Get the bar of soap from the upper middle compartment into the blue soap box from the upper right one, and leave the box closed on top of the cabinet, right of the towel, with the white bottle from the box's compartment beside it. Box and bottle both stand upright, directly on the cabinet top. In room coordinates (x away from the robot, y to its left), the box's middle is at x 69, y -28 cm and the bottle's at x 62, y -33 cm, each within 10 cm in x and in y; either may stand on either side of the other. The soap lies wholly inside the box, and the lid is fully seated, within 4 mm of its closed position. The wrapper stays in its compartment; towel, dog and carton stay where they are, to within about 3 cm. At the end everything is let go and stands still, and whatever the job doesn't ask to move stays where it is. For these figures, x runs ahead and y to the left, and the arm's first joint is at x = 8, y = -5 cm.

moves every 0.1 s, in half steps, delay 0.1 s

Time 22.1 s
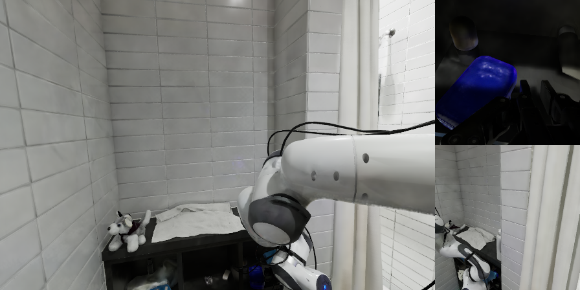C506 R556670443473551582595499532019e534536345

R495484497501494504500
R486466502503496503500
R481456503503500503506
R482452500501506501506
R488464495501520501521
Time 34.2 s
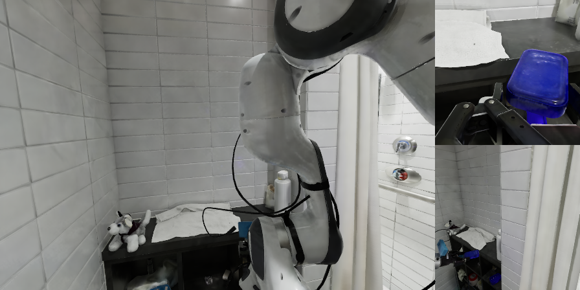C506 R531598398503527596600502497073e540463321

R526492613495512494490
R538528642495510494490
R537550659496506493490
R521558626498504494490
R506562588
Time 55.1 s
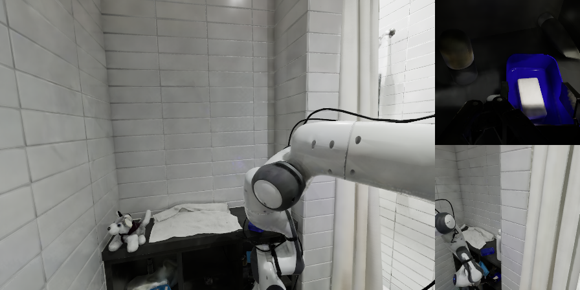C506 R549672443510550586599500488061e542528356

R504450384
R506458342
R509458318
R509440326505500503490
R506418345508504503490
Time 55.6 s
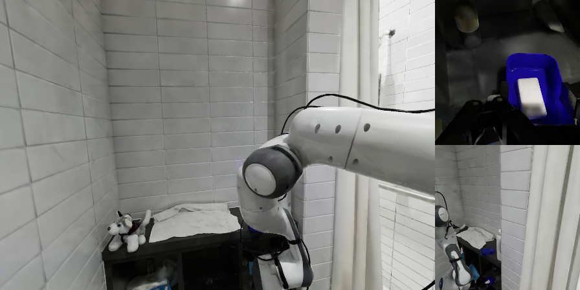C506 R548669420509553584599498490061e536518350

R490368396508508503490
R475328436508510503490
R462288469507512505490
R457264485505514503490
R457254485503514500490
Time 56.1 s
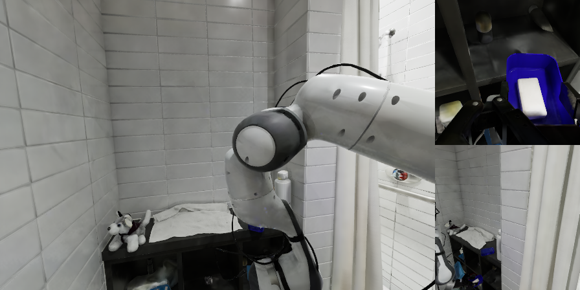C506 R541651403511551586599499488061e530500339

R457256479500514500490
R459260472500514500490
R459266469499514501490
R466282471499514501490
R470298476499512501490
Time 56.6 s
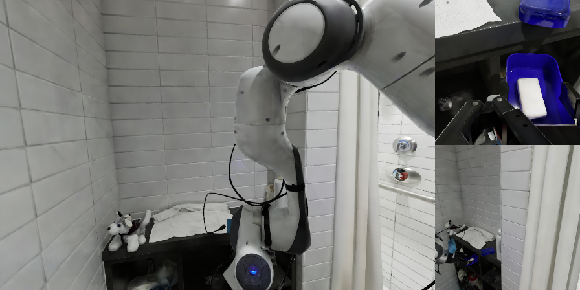C506 R528610403517549586598499481061e541466328

R488340505499510501490
R505380533497508503490
R531436583497508503490
R550478622496508501490
R556508656496506501490
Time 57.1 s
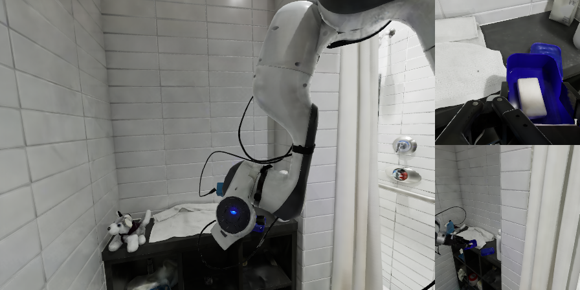C506 R524585409520549585597500477061e556450321

R552522679
R548532690
R541538694
R532538680
R526538670
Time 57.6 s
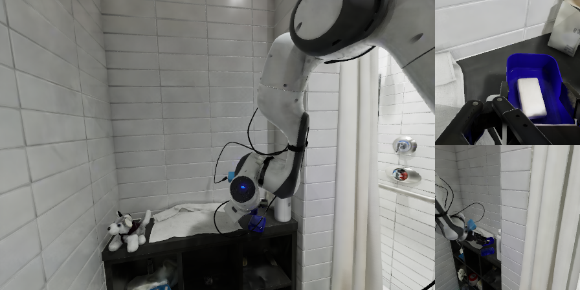C506 R536586440522550583597499474061e557456334

R514532633
R505526602
R496520562
R492512536
R492506518
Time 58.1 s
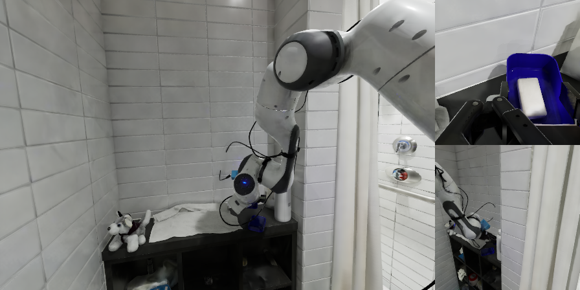C506 R540590460523550583597499474061e555466345

R495502512
R498500510
R498500510
R498500507
R498502504
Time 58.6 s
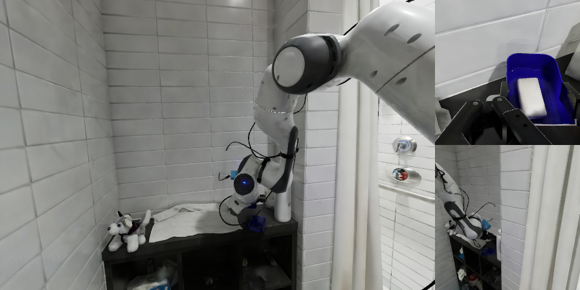C506 R539590461522551584597499475061e555467346

hold
hold
hold
hold
hold
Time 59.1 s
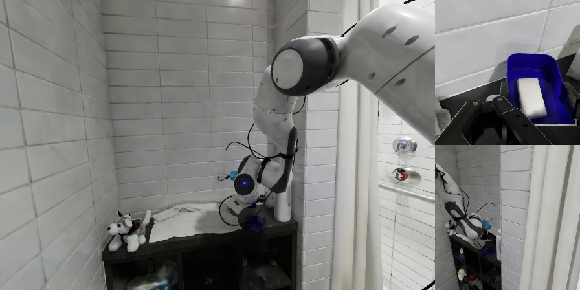C506 R539591462521550584597499476061e554468346

hold
hold
hold
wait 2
R501516499
R501534499
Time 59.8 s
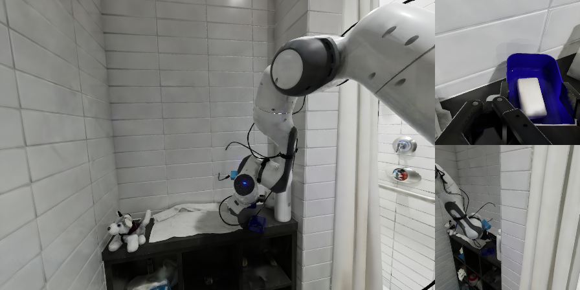C506 R539591462521550584597500476060e554468346

R501550499
R499560501
R496556504
R493548507
R493530507
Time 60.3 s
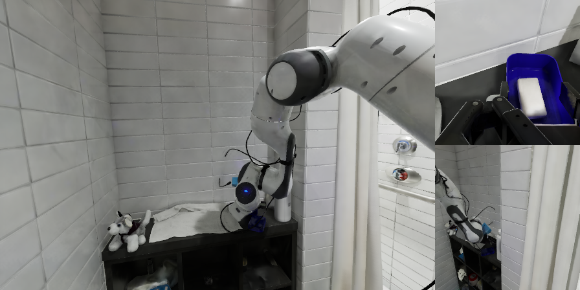C506 R540599461521551583597499476060e552472348

R494514508
R496510504
R497510503
R499510501
R499510501
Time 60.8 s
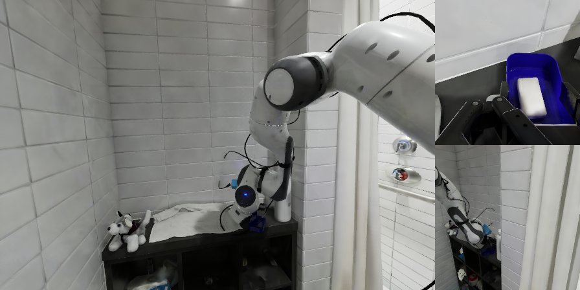C506 R539601462521551584597499476061e551474349

R500506500501500499523
R500500500500500500523
R500500500500500500523
R500498500500500500516
R499480496500502500507
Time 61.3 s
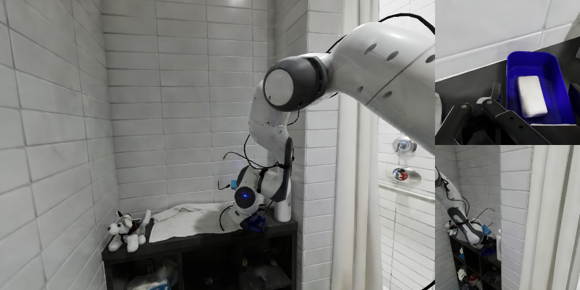C506 R539601461521550584597499476080e550475349

R498462489
R499452463501504499500
R502442436501508499500
R510452400503514497500
R519464371503522497500
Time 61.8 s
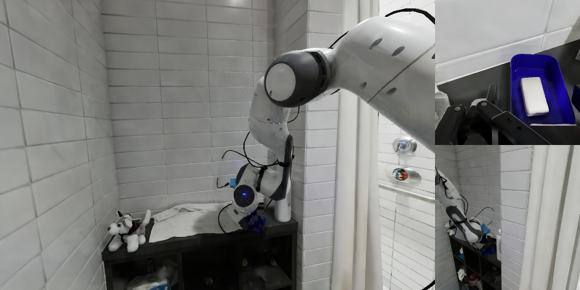C506 R537598459521550584597500476084e550472346

R525476357503524497500
R530482353503526497500
R531482376503522497500
R531480400503520497500
R531476435500514497500
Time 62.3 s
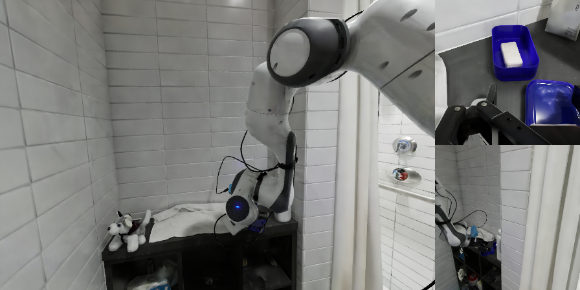C506 R537598438530547583594500466084e548466338

R528476459499512499500
R526476475499510499500
R522476480499508499500
R521478481499508499500
R519480483499508499500
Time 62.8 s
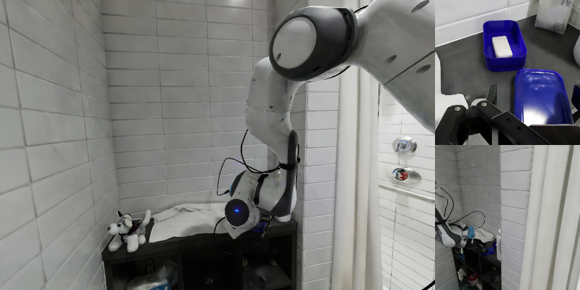C506 R539598434532547582593501464084e548464335

R516480485499506499500
R509486489
R503490492
R500496497
hold
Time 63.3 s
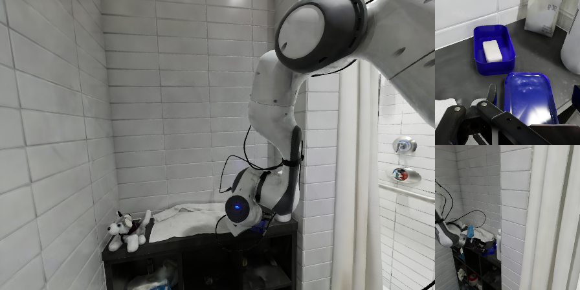C506 R541595432535547581592501461084e550461334

R499504501
R498504504
R498504504
R498504504
R498504504
R498504504
R498504504
R498504504
R498504504
R498504504
R498504504
R500504503
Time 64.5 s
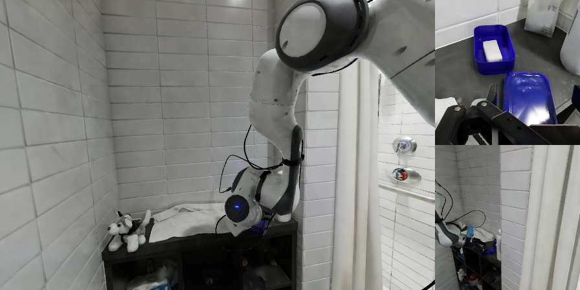C506 R541595432535547581592500461084e550461334

R500504503
hold
hold
hold
hold
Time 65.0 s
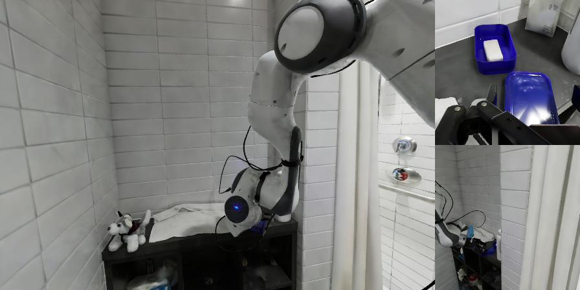C506 R541595432535547581592499461083e550462334

hold
R501518504500502500500
R502534511500504500500
R502546511
R501552510
R498540507
R497524505
R496510504
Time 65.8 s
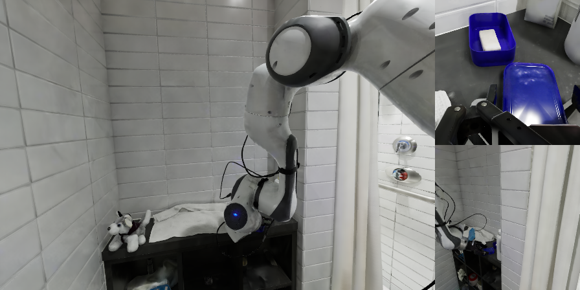C506 R542602433537547580592498460083e547466337

R497502503
hold
hold
R499500499501500501460
R499500499501500501460
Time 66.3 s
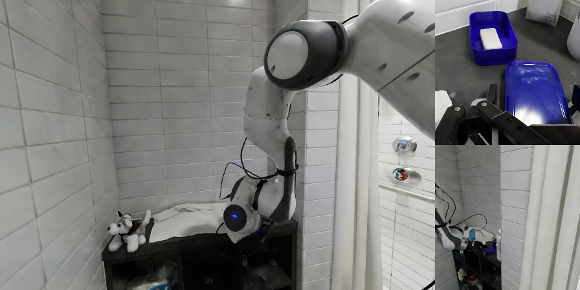C506 R542603434536547580591499459082e546467338

R499500499500500500460
R500500500500500500460
R500500500500500500460
R500500500500500500460
R500500500500500500460
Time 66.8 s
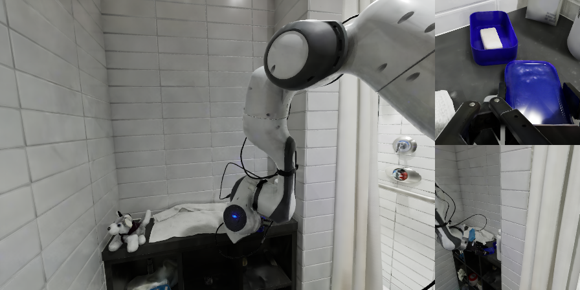C506 R541603434536547580591500459065e546467337

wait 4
R500484497
R500466497
R499438493
R499414490
R503408497
R505410503497498500490
R505434536494496502490
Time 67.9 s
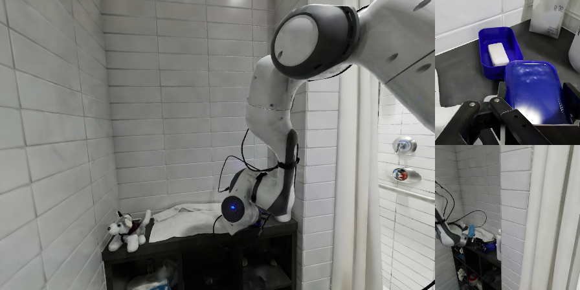C506 R539594435535546581591502459065e549463336

R502458562493494507490
R498478588488492511490
R489488608488488513490
R492498611489484518490
R497508605489480521490
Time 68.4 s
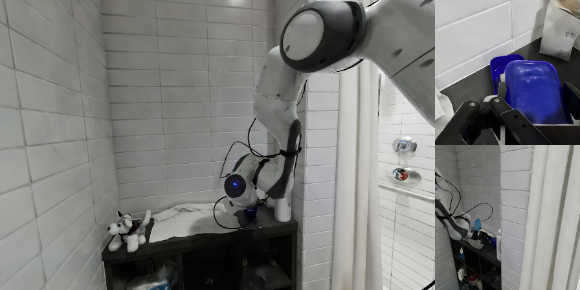C506 R539586448531551580591508460065e556460338

R506520588487476525490
R515526575487476530490
R515526556489480526490
R513522542489484523490
R497518524492488515490
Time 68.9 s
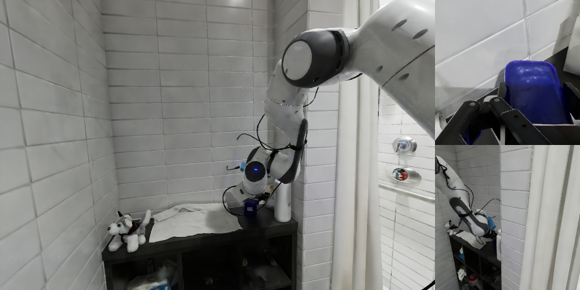C506 R544588463514558580593521469065e562464347

R484514509495490510490
R479510500496492504490
R480508496496492504490
R485506495496494501490
R489506497496494501490
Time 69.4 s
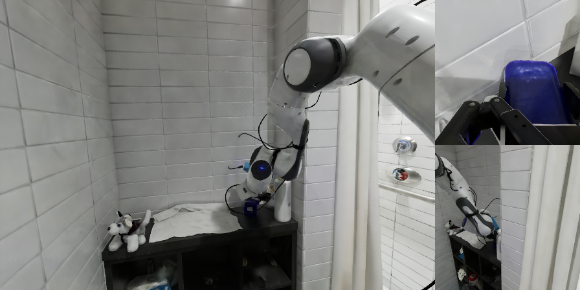C506 R544589466509560579592525471065e564466351

R493504498
hold
hold
hold
hold
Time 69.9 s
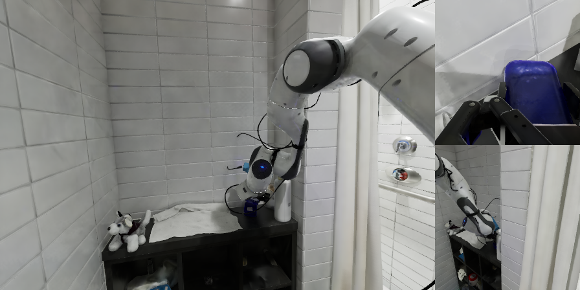C506 R542590465506562579593525473065e564466351

hold
hold
hold
hold
R500504497
R502510496
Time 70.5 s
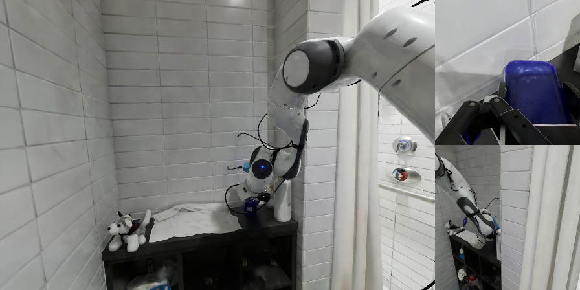C506 R543590465506562579593525473065e564466351

R503516497
R503520497
R503520500
R500520503
R498512504
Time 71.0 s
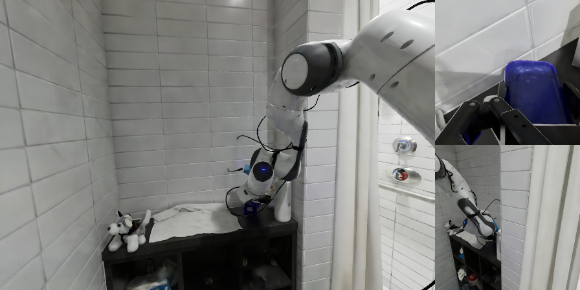C506 R543593464506562578593525473065e563467352

R498506504
R494502502
R493500501504500496490
R490500498506500495490
R490500498507500493490
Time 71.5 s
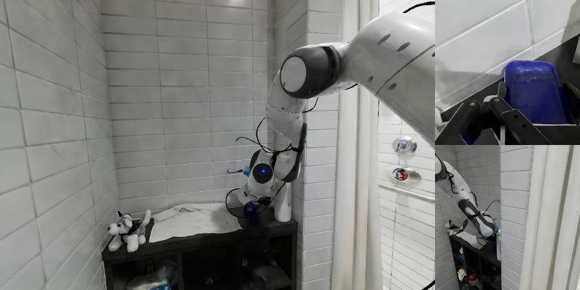C506 R543594464506563578593525473065e562468352

R493500495506500492490
R498500494506500492490
R500500494506502489490
R503498495506502489490
R503498492505502488490
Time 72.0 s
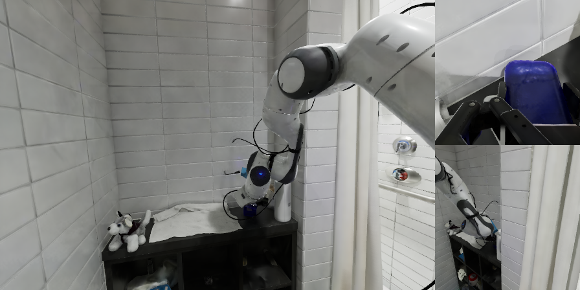C506 R540595464506561579594523475065e560469351

R505498490505504488490
R506498489505504488490
R508500488505504488490
R508500488505504488490
R509500486505504488490
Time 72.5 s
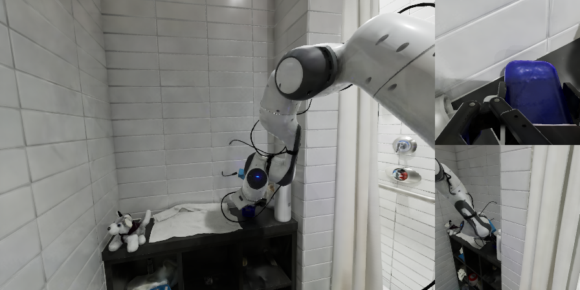C506 R538595463507559580595521477065e558469350

R509500486506504486490
R509498486505504485490
R509498486504504486490
R509500486504504486490
R509500486504504486490
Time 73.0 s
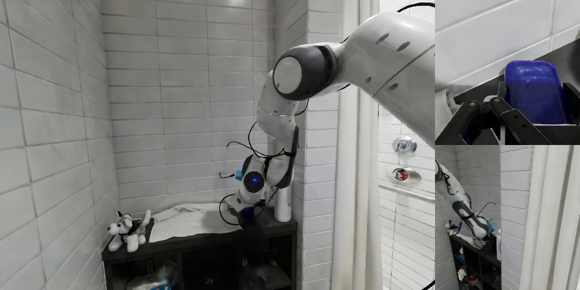C506 R536596462508557582596518478065e557470349

R509500486504506486490
R509502486504506486490
R511502485504504486490
R511504485504504486490
R512504484504504486490
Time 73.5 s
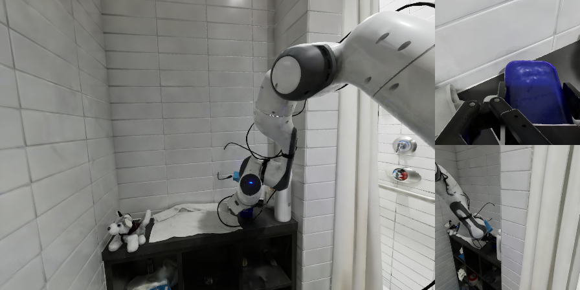C506 R534596461510555583596515478065e555470348

R511504482504506486490
R511504482504506486490
R510506481502506485490
R511506482502504485490
R512506481501504486490
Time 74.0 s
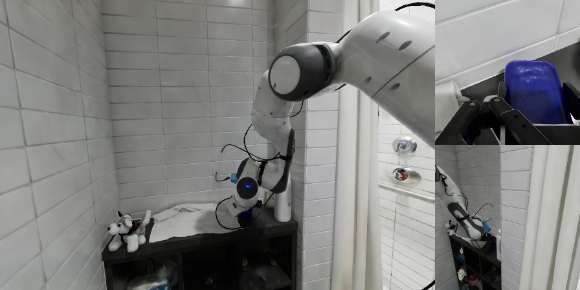C506 R533596460512553584597512479065e553470347

R512506481501506486490
R512506481501506486490
R512506481502506485490
R512508481502506485490
R512508481502506485490
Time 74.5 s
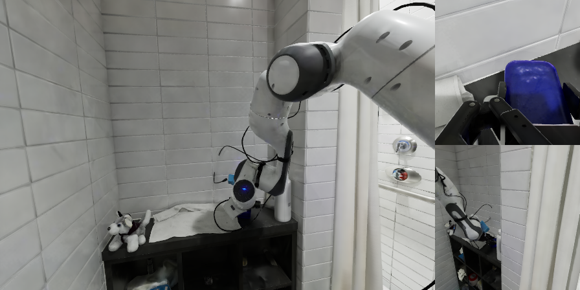C506 R531596459514551585597508479065e551471346

R514508480502506485490
R514508480501506486490
R514508480501506486490
R514508480501506486490
R517508480501506486490
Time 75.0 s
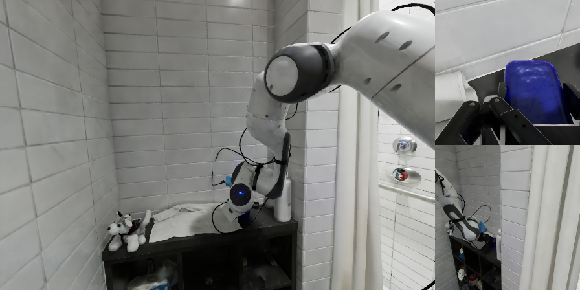C506 R530596458516549586598505479065e550471345

R518508481501506489490
R519506483499506490490
R521506484499506490490
R521506484498506491490
R521506484498506491490
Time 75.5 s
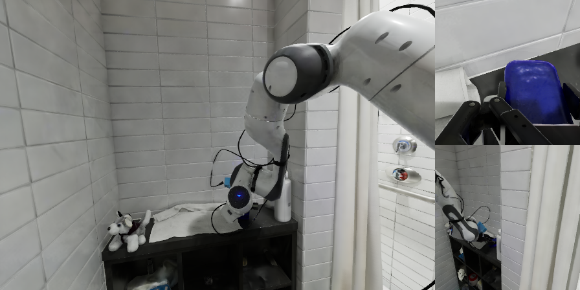C506 R529597458516548586598504479065e549472345

R519504486499506493490
R515500490500504494490
R509498495
R500494500
R497492503
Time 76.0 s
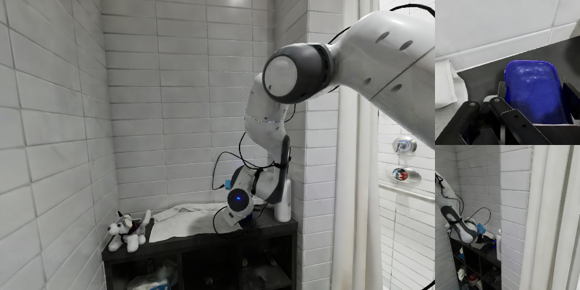C506 R532598456521548585597500477065e548472344

R496492501
R497492503
R497492503
R499494501
hold
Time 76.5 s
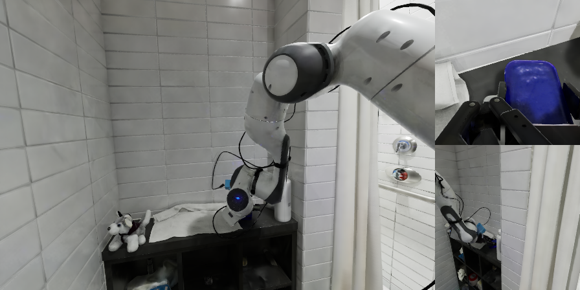C506 R532597456521547586597500477065e549471344

hold
hold
hold
hold
R501510499
R501516499497500500490
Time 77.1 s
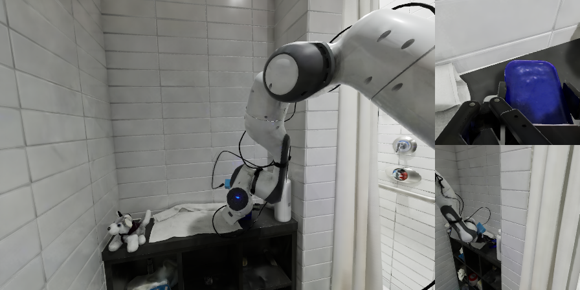C506 R532597456520547586597500477065e549471344

R500522500
R501526501496500501490
R500524503
R498522504
R497520503
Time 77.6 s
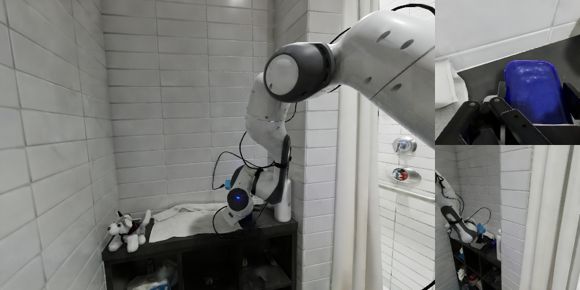C506 R532598455521548585597500476065e549471345

R496520504
R496520504
R496518504
R496512504499498501519
R494502505499498501519
R494502505499498501519
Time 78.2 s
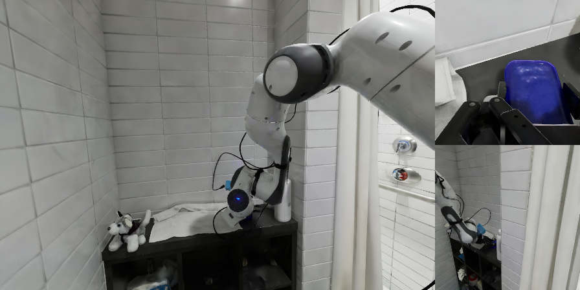C506 R532599455521549585597500476068e549472345

R495502507499498501512
R494484500
R492466491
R484446452
R477428414
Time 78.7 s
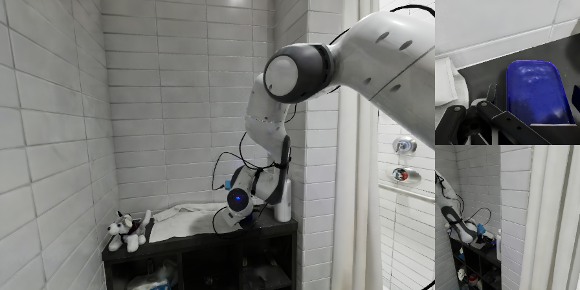C506 R532598455520549585597500477084e549471344

R473424374
R473422353
R485430369
R498440392
R510456433
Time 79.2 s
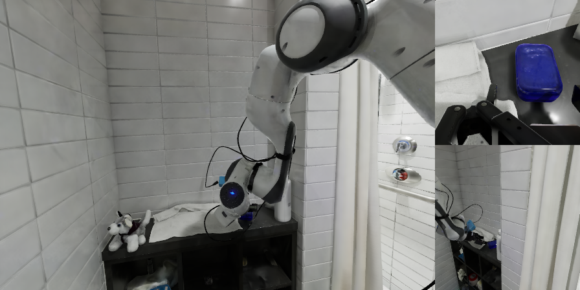C506 R524590437518551584598501478084e551460334

R518468463
R519476483503504497500
R516480491506504498500
R512480492
R510480494
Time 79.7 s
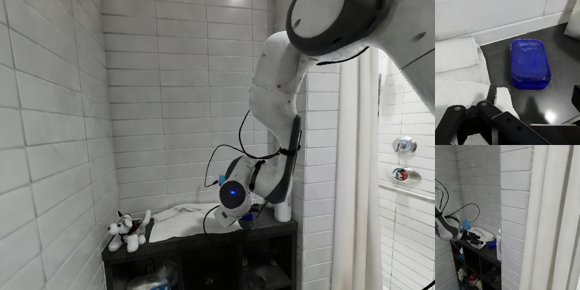C506 R525587431519551584597500477084e553456330

R506482492
R502486493
R500492494
hold
hold
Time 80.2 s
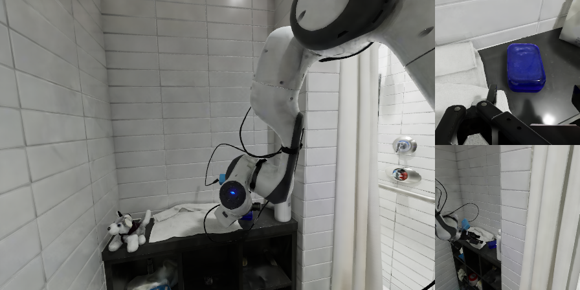C506 R526585430520549585597500477084e554455329

R501502504
R501502504
R500502503
R497502503
R497502503
